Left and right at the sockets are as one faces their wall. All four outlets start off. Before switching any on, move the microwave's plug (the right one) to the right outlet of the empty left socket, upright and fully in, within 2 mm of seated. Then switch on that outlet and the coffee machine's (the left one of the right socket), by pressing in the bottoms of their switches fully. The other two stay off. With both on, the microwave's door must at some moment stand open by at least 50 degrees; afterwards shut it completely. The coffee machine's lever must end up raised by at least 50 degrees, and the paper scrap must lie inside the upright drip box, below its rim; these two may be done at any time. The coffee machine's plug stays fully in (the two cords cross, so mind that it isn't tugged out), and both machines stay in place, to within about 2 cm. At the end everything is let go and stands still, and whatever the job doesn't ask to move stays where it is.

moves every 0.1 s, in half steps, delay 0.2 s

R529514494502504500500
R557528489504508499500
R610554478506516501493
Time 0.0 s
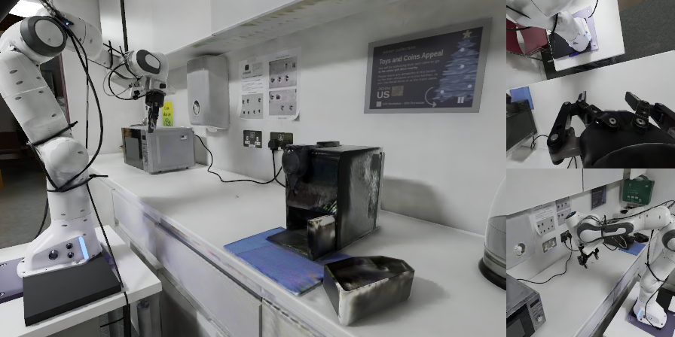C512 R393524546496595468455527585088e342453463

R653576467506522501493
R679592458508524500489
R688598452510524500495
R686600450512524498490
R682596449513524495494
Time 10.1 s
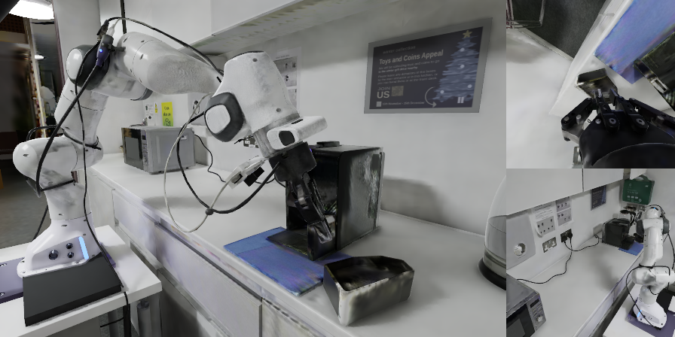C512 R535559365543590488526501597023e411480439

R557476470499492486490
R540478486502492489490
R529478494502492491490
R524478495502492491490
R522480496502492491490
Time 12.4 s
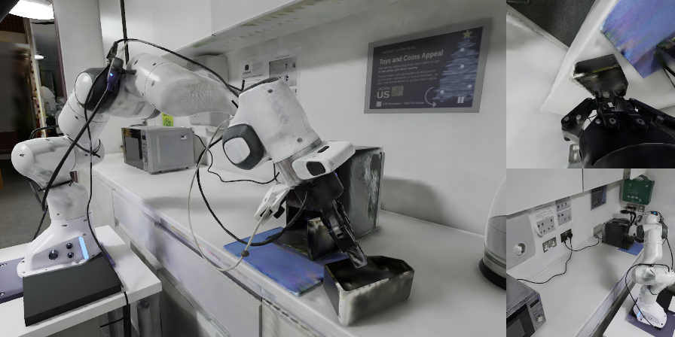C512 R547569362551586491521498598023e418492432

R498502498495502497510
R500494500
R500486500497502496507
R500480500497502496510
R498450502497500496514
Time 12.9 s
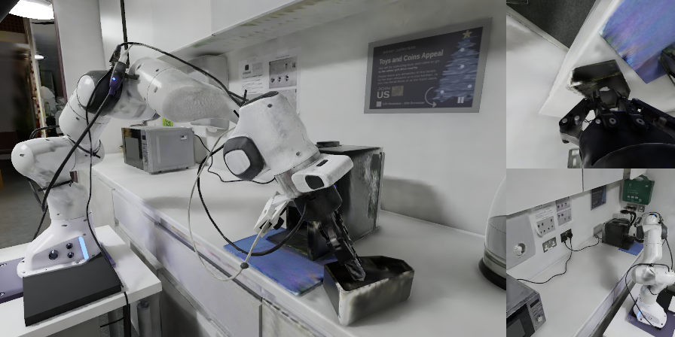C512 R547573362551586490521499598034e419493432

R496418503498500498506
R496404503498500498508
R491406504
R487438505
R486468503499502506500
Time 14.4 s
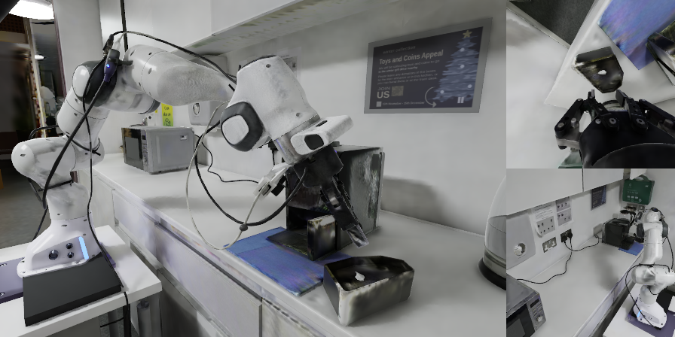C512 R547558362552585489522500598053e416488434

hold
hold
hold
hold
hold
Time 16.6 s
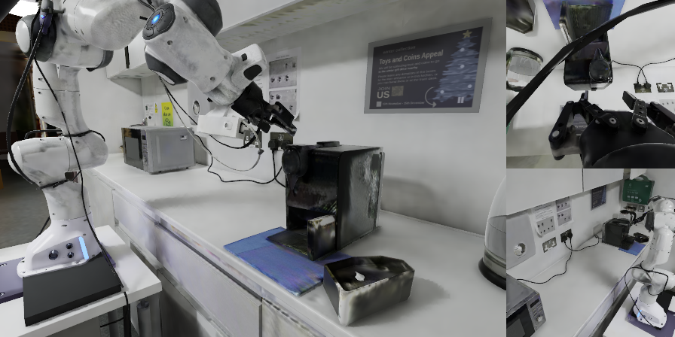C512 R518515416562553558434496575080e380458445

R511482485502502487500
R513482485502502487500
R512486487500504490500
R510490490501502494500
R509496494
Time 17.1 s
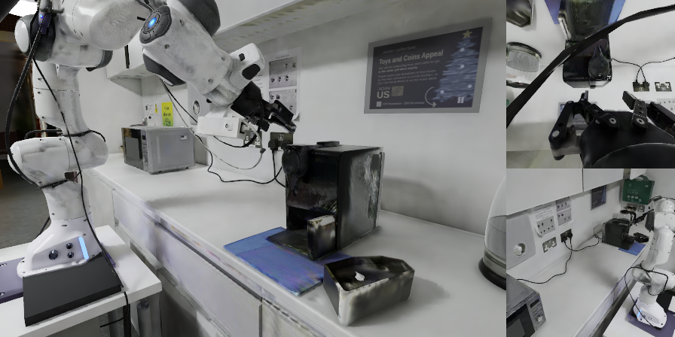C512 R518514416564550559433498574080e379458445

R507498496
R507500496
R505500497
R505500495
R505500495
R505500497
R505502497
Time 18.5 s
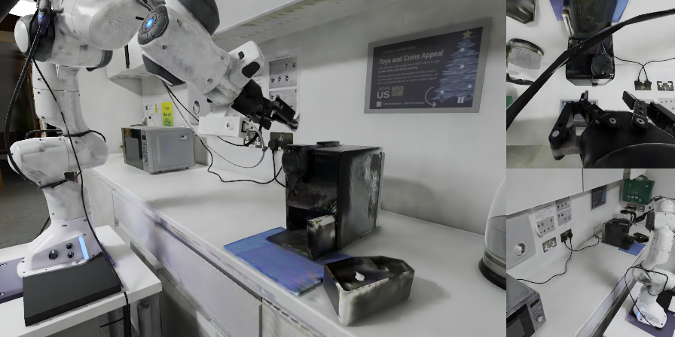C512 R519513415565548558434500575079e380458444

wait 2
R510520508505502495500
R522540516512502487500
R531558522515502483500
R534572528516502480500
R534562528511502485500
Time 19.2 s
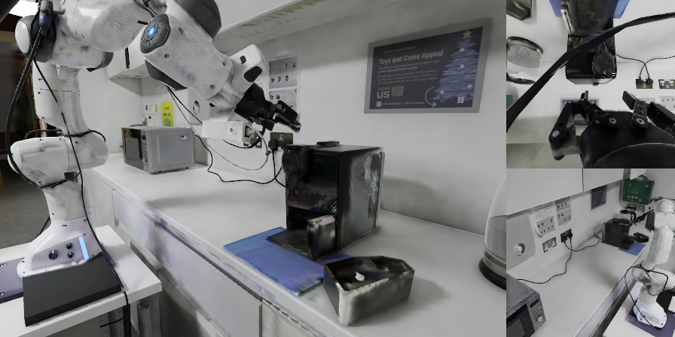C512 R522514416567544559434499575079e381459443

R530546529506500489500
R526524525503500493500
R521510522
R513500514499502496495
R509496506497502496495
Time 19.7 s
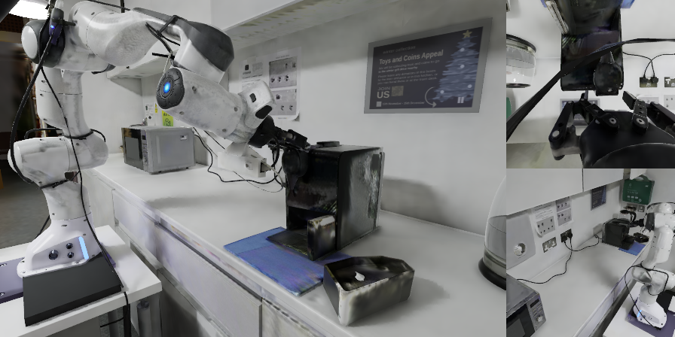C512 R528525421570535562434498575079e386462440

R504496501497502496479
R502496500497500496483
R502498500499500496467
R502498502499500496473
R500496502498500500468
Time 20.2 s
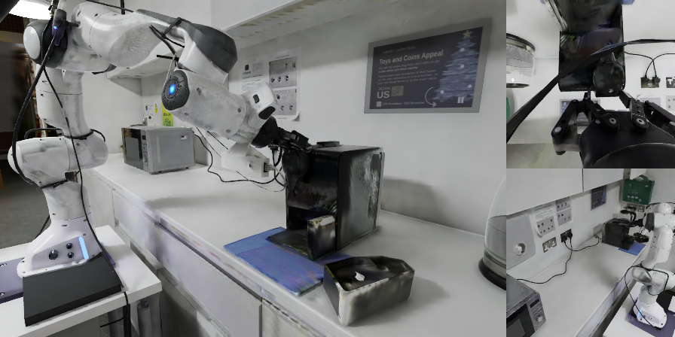C512 R530525423571535562435498576063e387462440

R502494498495502503475
R502480500483502516470
R504466499469502531470
R507454503460502543465
R511446506456502546465
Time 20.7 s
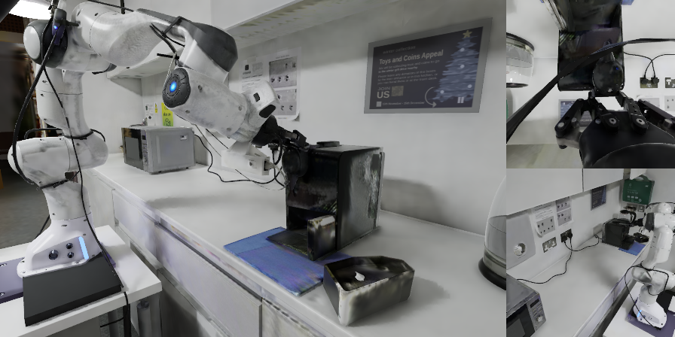C512 R529524423569538562434499575052e387462441

R516444511456502546461
R521444514458502545461
R526448519460502545460
R529452523462502546490
R533458524466502544490
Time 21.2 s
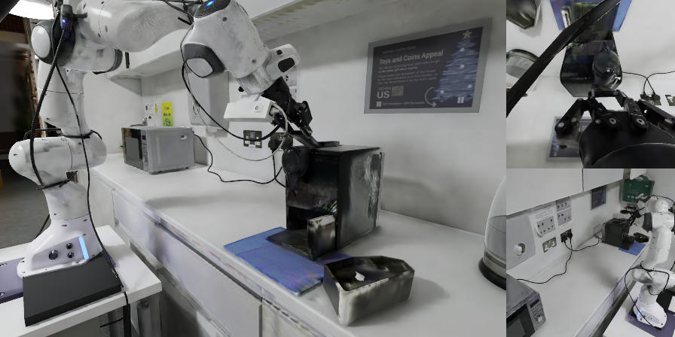C512 R531517425553571546434501575052e388462445

R538462525467502541490
R538468525473502536490
R540472527476502531490
R535476523482504524490
R533480522487504517490
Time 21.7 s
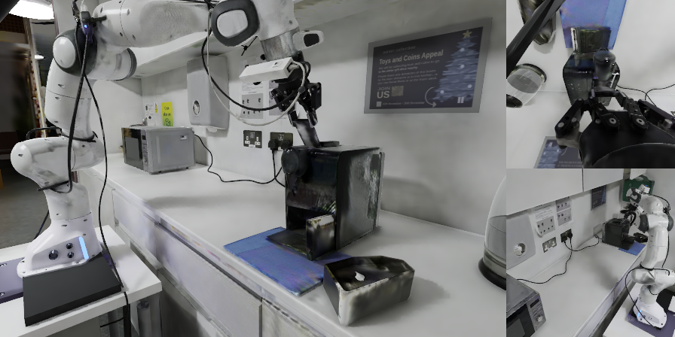C512 R534512427531591527433501574052e399468445

R528486517494506509490
R525488513497506505490
R520492510498508502490
R518494509498508500490
R518494507498508500490
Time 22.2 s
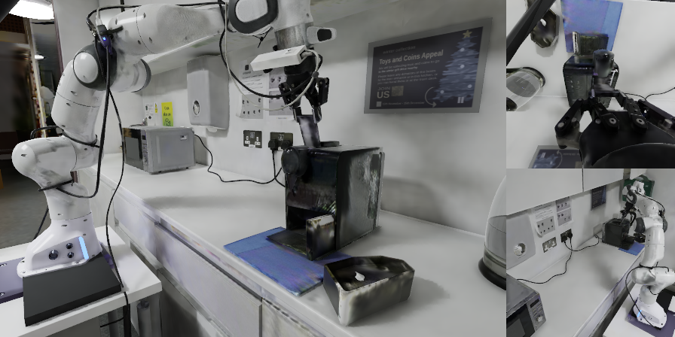C512 R536510429522595521432499573052e409475445

R515496505498508500490
R515496505498508500490
R515496505498508500490
R513496504498508500490
R513498504498508498490
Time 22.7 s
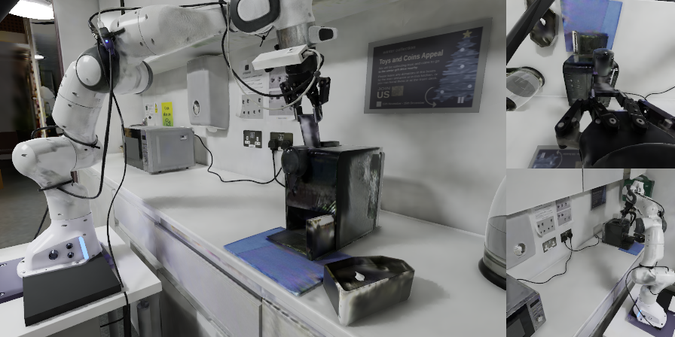C512 R536509430522595522432499573052e410477445

R511498502498508498490
R511498502498506498490
R511498502498506498490
R508498500
R508500498
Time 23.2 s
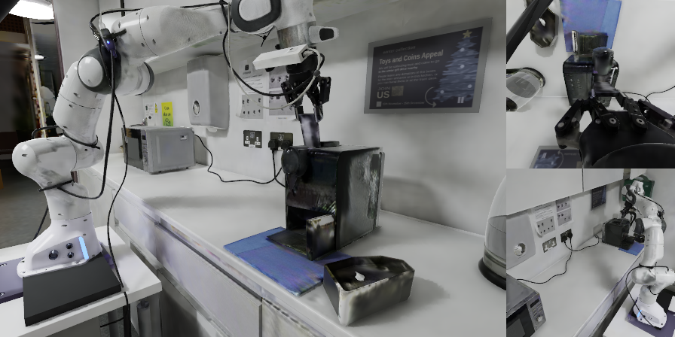C512 R537509430522595521434499575052e411477445

R506500499
R505500497
R505500497
R505500497
R504500497
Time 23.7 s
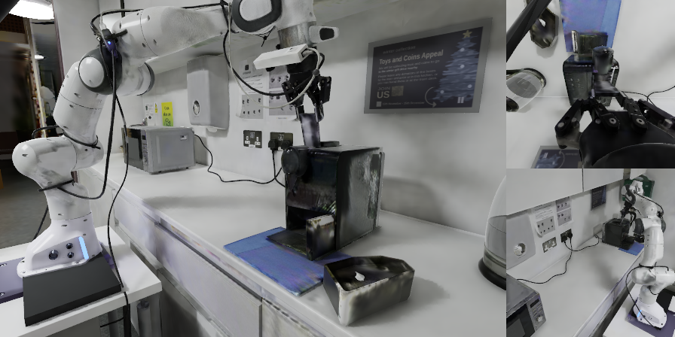C512 R538509431522595520435499576052e411478445

R504500497
R503500495
R503500495
R503500495
R501500496500500500514
R501500496500500500509
R500500498500500500520
R489502498500498502514
R471500487501496506516
R457496478502496508508
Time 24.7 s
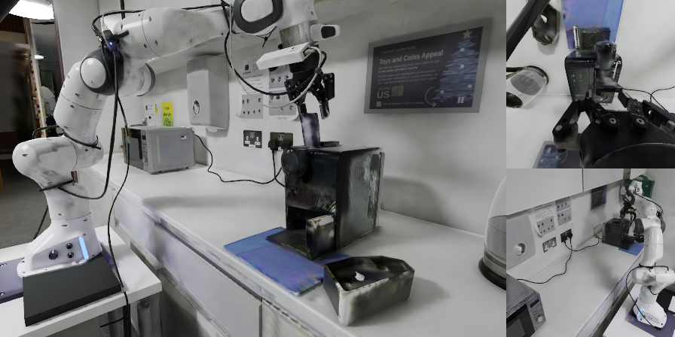C512 R541508432526595520436501577067e412478446

R436484476502496508507
R417474474503496505500
R422454520505504495500
R430440567507510482500
R437440623507518474500
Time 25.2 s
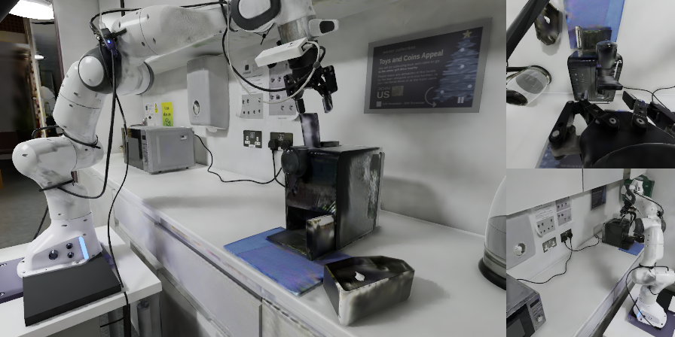C512 R540504430529594519437504578079e409476447

R434452660506522470500
R425480684504526469500
R414508691504528469500
R401552685501528473495
R394582674497528474495
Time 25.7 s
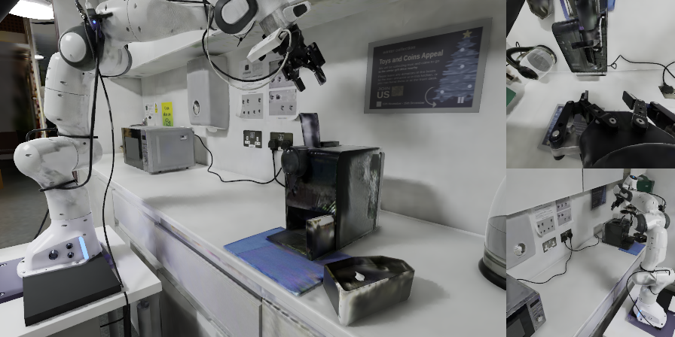C512 R544487456556581517452515587079e391461457

R392610662496524478495
R392624652494518481500
R396638641497510486500
R404642631500502488500
R415642627504490491500
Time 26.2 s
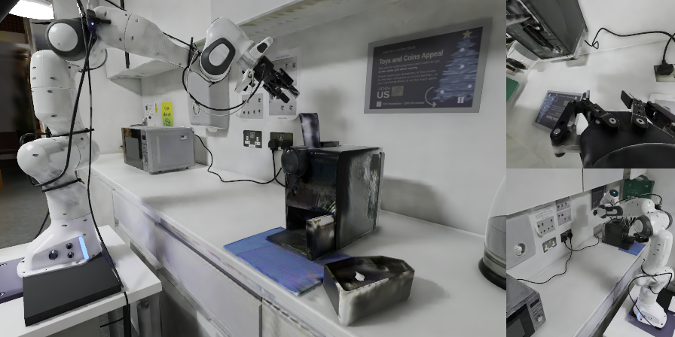C512 R535495498576565511470520593073e374455467

R429640624509482492500
R449630622517468494495
R470624624524456495495
R490604602524454497500
R504586583522456498500
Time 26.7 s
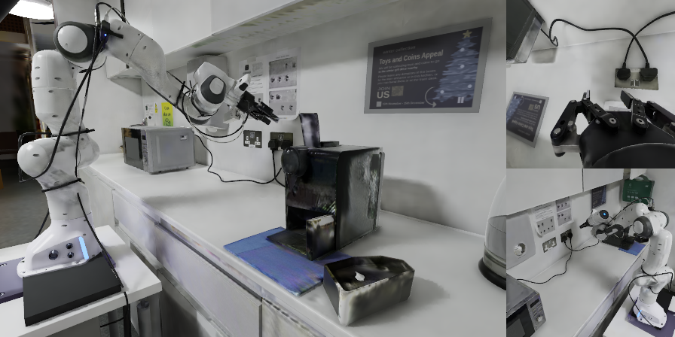C512 R522514534580553529459512590070e377456469

R513562556516468499500
R522540536512476498500
R523526512504488497500
R518518496496496499500
R513514483489500498500
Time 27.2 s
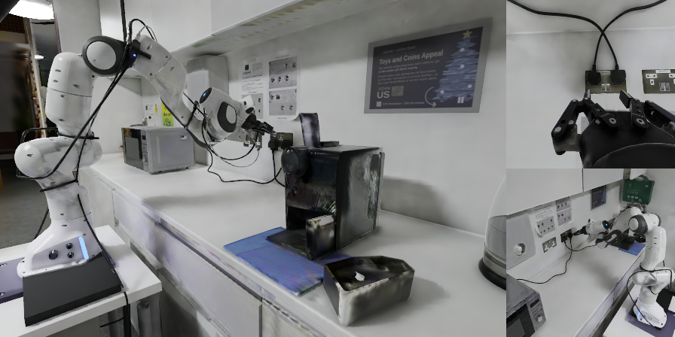C512 R520526553569542559436497577068e395463465

R509512476485502499500
R507514472484502499500
R508518468484504499500
R510522467484504501500
R505518474488504500500
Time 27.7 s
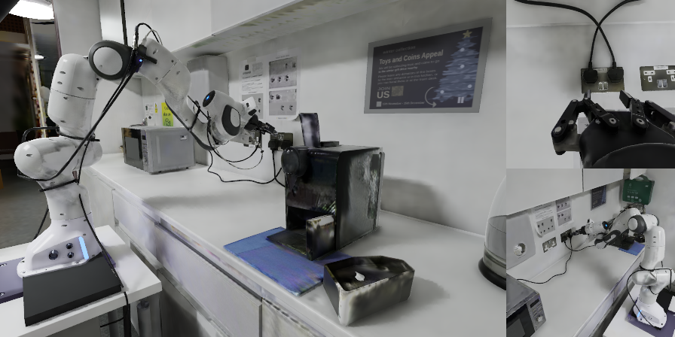C512 R521525555568540562434495575068e399465464

R499510486492502502500
R495506495
R494502499
R494500499
R495498497
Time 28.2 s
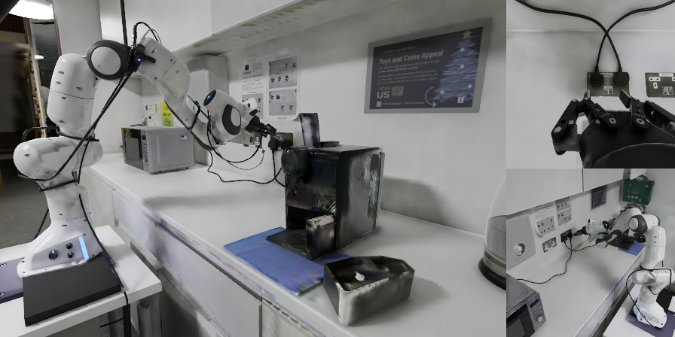C512 R522528552568544559435499576068e399465463

R495498497
R495500497
R498500498
hold
hold
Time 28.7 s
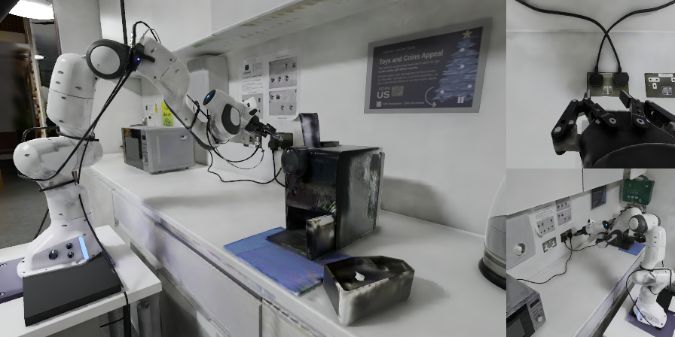C512 R522528552568544558435500576068e398465463

hold
R511512504
R520524508
R538542515
R554558526
R566560536
R572556545
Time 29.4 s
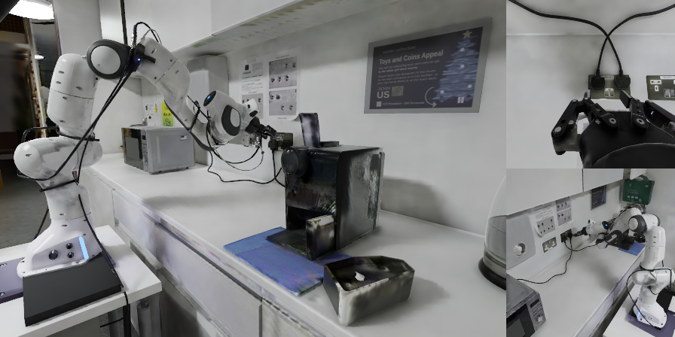C512 R523531551569545557436500577068e399465463

R573542547
R569530547
R564520546
R562514543
R548512535
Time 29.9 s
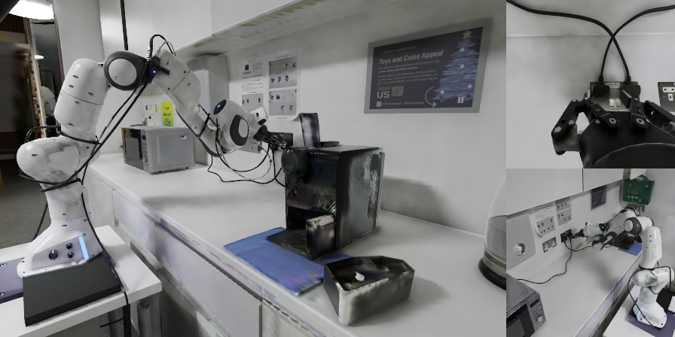C512 R531538555568545558436499577068e407472466

R536512527
R527514521
R522516518
R520516516
R517514515
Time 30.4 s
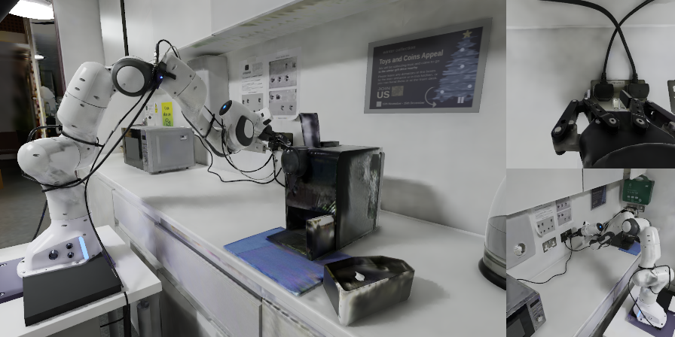C512 R535537558568545558436499577068e411475467

R512510510
R509506502
R504500497
R501496496
R497494496
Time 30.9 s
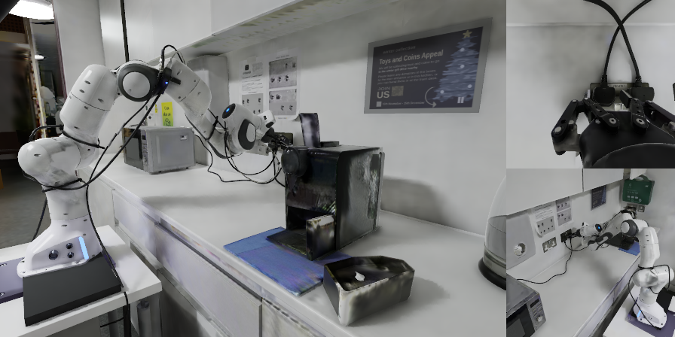C512 R538540561568544558435499576068e414478468

R496496499
R494498499
R494498499
R495498497
R495498497
R495498497
R495498497
R495498497
R493500497
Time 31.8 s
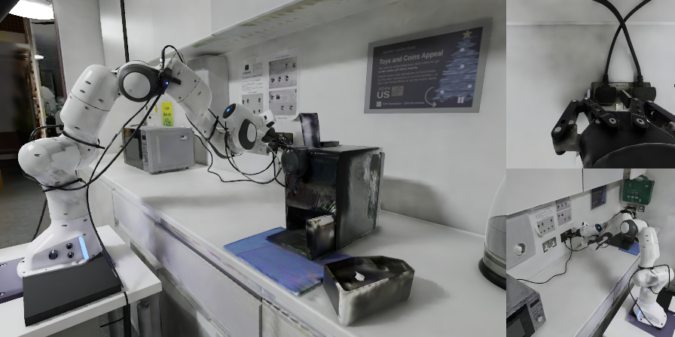C512 R538539561568544558435500576068e414478468

R493502497
R496502499
R496502499
hold
hold
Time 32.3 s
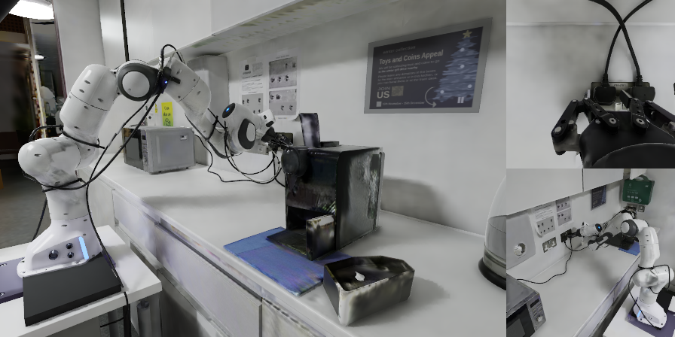C512 R538539560568544558435500576068e414478468

hold
hold
hold
R500498502500500500483
R500500500500500500483
R500500500500500500469
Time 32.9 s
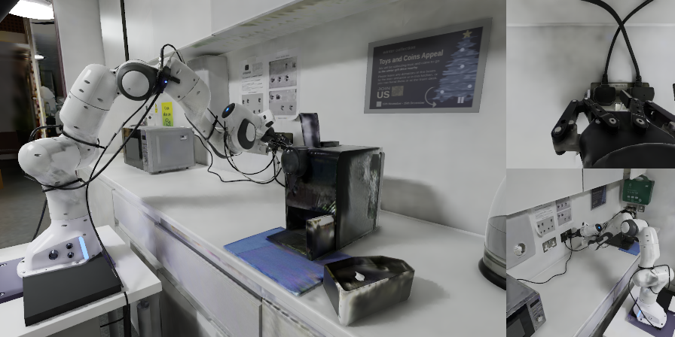C512 R537539560568544558435500576067e413477468

R500500500500500500480
R500502502500500500468
R500502502500500500470
R495502495500500500460
R488502490500500500460
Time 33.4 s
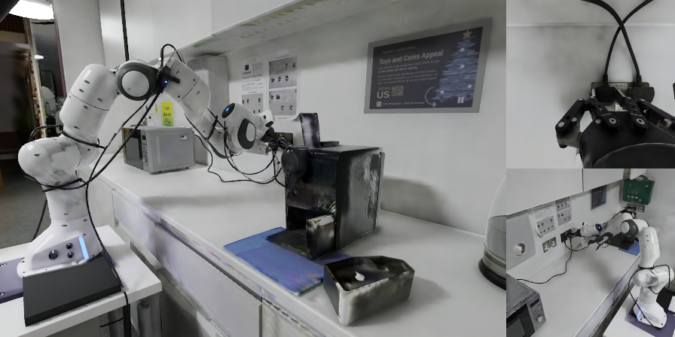C512 R537539560568544558435500576050e413477468

R463500471500500500460
R441500451
R427500439
R414500429
R432500446
